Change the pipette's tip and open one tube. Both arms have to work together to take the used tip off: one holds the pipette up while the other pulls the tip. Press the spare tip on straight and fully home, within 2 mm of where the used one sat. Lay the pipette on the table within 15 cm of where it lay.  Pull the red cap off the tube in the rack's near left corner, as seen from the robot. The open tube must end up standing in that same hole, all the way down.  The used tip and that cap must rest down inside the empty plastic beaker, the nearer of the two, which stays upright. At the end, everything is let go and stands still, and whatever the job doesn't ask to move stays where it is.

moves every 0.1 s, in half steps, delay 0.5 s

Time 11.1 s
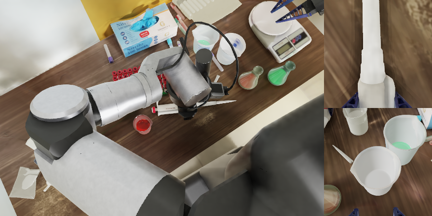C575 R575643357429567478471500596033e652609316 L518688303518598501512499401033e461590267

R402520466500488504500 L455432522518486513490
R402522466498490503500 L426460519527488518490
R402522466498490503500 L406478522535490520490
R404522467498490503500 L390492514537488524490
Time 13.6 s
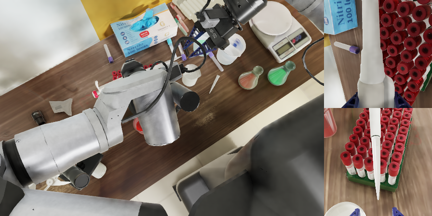C575 R514658336431562462452500587030e615619326 L476656315478583552533556424033e446572244

R497502498
hold
hold
hold
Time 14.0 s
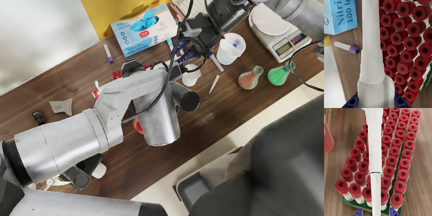C575 R503660330431562461451500587026e608620326 L476656315478583552533556424033e446572244

R501500498500500500474
R501500498500500500474
R501500498500500500488
R501502498500500500495
R500502500500500500495
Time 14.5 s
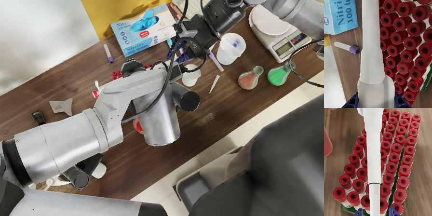C575 R502660330431562461451500587026e607619327 L476656315478583552533556424033e446572244

R500502500500500500495
R510502506
R521504512
R528506516
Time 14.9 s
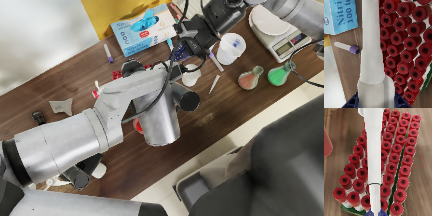C575 R502660330431562461451500587006e607619327 L476656315478583552533556424033e446572244

R526504515
R514500508
R503498502e509494508
Re505494507
hold
R497496501
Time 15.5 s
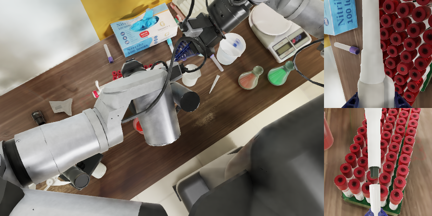C575 R506661332432562461451500587006e610619327 L476656315478583552533556424033e446572244

R497496501
hold
hold
hold
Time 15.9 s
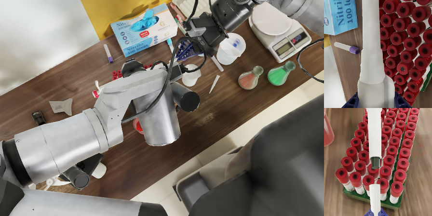C575 R507661332432562461451500587006e612618328 L476656315478583552533556424033e446572244

hold
R517494510500502500495
R535490520499504497495
R544494524501508491495
R540496519500512488495
R544500516499522481495
R551502520497530473495
R556502519499536467495
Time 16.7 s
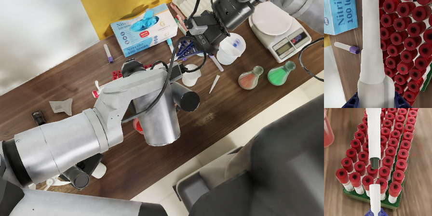C575 R509660334431562462451500587006e613618328 L476656315478583552533556424033e446572244

R561504522500542461495
R562502518499542458495
R561500519498542460495
R561502522498542460495
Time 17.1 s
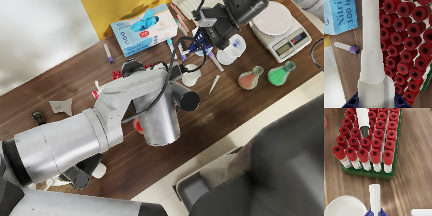C575 R518659338434569470464506593006e619616330 L476656315478583552533556424033e446572244

R563504523499544458495
R560502524499544458495e478458538
R560502521498542460495e477452540
R559502525500538461495
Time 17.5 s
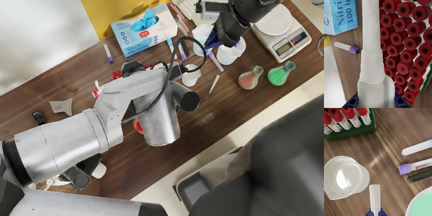C575 R532660343453588489504514599006e620612333 L476656315478583552533556424033e446572244

R553502520500536465495
R536502514499526474495
R524502510498516483495e492464521
R513502505500508493495e502472517
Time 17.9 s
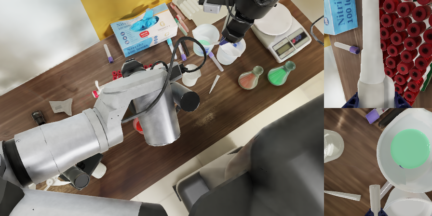C575 R543660347476597497536511593006e616607338 L476656315478583552533556424033e446572244

R508500507
hold
hold
hold
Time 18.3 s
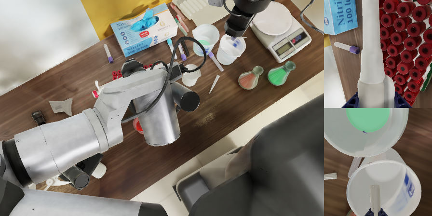C575 R552661350498600499557502582006e612603342 L476656315478583552533556424033e446572244

R502520501
R501536503
R503554499
R503562499e505494503
R504562498e503490506
R506556506
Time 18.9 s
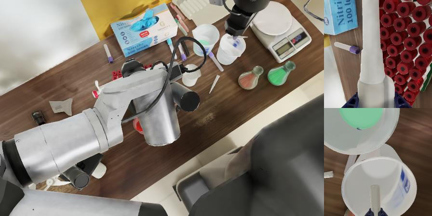C575 R553662352499600500559500581006e612600344 L476656315478583552533556424033e446572244

R502546501
R504540498
R501522498
R502508497e498494503
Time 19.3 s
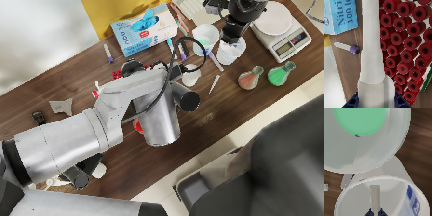C575 R553672351499600500559501581006e613601343 L476656315478583552533556424033e446572244

Re500492504
hold
hold
hold
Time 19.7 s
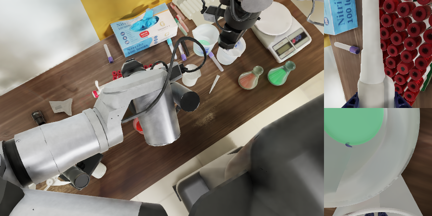C575 R553680352500600500559500581006e612602342 L476656315478583552533556424033e446572244

R500500500500500500514
R500500500500500500507
hold
hold
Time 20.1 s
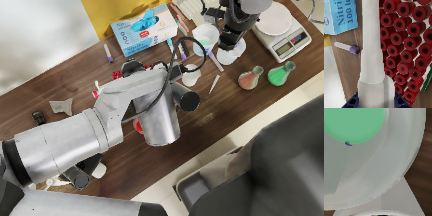C575 R554681352500600500559500581006e612601343 L476656315478583552533556424033e446572244

hold
hold
hold
R500476500
R500452500
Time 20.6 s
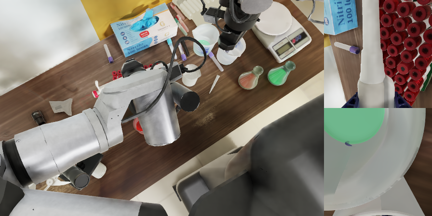C575 R554681352500600500559500581013e612601343 L476656315478583552533556424033e446572244

R498426503
R497414501502502501500
R493436496504514500500e501454522
R492466490506522501500e499462518
